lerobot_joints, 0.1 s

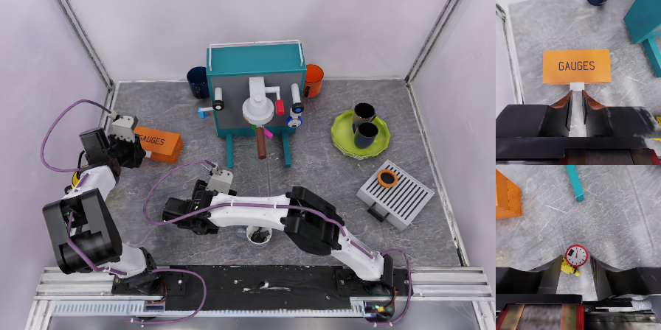R joints 75 133 108 -57 48 92, 215 138 54, 74 -8 -67, -26 -95 -18, 60. L joints 21 84 42 2 28 22, 371 372 94, 80 -20 -57, -24 -97 0, 17. Camera -162 11 952, 49 3 -87, 1 -100 -2
{"right_j1.pos": 75.2, "right_j2.pos": 133.2, "right_j3.pos": 108.3, "right_j4.pos": -56.7, "right_j5.pos": 48.4, "right_j6.pos": 91.7, "right_grip.pos": 71, "left_j1.pos": 20.6, "left_j2.pos": 83.7, "left_j3.pos": 42.4, "left_j4.pos": 1.5, "left_j5.pos": 27.7, "left_j6.pos": 22.0, "left_grip.pos": 20}

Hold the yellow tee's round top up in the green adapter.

{"right_j1.pos": 75.1, "right_j2.pos": 133.0, "right_j3.pos": 108.0, "right_j4.pos": -56.4, "right_j5.pos": 49.4, "right_j6.pos": 91.6, "right_grip.pos": 72, "left_j1.pos": 20.6, "left_j2.pos": 83.7, "left_j3.pos": 42.4, "left_j4.pos": 1.5, "left_j5.pos": 27.7, "left_j6.pos": 22.0, "left_grip.pos": 19}
